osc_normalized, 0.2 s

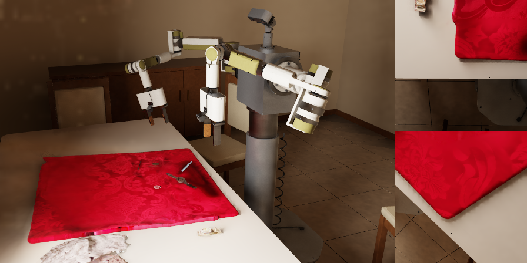R 435 -296 180, -23 20 -95, 65 -70 -30, 84. L 416 374 332, 1 1 -100, 0 -100 -1, 84. Camera 943 1678 867, -32 -88 -34, -94 34 0

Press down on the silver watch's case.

[0.039, 0.191, -0.091, 0.151, 0.022, 0.251, -1.00, 0.000, 0.000, 0.000, 0.000, 0.000, 0.000, -1.00]
